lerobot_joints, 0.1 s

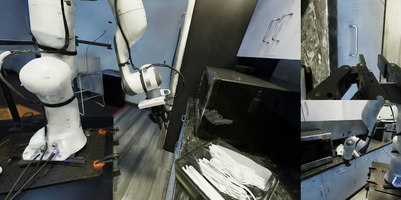R joints 1 8 1 -148 -75 156 18, 463 -10 37, 29 -38 -88, -73 51 -46, 27. Camera 190 -509 431, 31 87 -39, 95 -28 12
{"j1.pos": 0.9, "j2.pos": 8.1, "j3.pos": 1.1, "j4.pos": -148.2, "j5.pos": -74.9, "j6.pos": 156.0, "j7.pos": 18.3, "grip.pos": 30}

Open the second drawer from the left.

{"j1.pos": 2.3, "j2.pos": 18.0, "j3.pos": -0.2, "j4.pos": -141.7, "j5.pos": -93.6, "j6.pos": 153.3, "j7.pos": 38.4, "grip.pos": 30}
